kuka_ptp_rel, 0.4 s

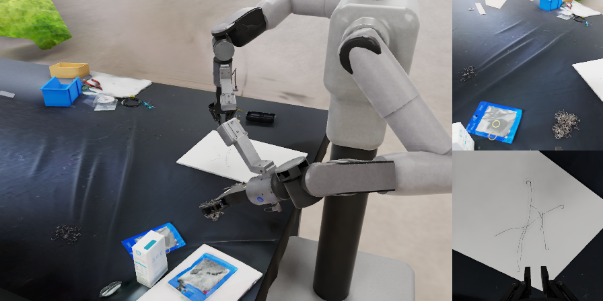R joints 86 18 -103 -86 8 43 72, 405 -17 110, 3 -5 -100, 90 43 1, 12. L joints 46 16 -59 -119 -14 26 -69, 251 426 159, 74 -32 -59, -37 -93 3, 70. Camera -46 1151 758, 30 -80 -51, -94 -35 -1

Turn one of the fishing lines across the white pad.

R: PTP_REL {A1 -5.98, A2 -3.99, A3 -4.54, A4 13.64, A5 -0.32, A6 -19.78, A7 -6.68}
R: GRIP(11.8)
